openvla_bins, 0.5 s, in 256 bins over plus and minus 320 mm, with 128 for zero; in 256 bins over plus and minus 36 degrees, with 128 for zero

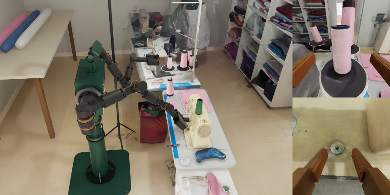R 301 220 1945, 64 60 48, 9 57 -82, 32. L 152 -334 2373, 99 1 17, 14 56 -82, 72. Camera 1310, 0 -83 -56

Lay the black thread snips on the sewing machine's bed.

121 125 123 128 128 128 113 128 128 128 128 128 128 255
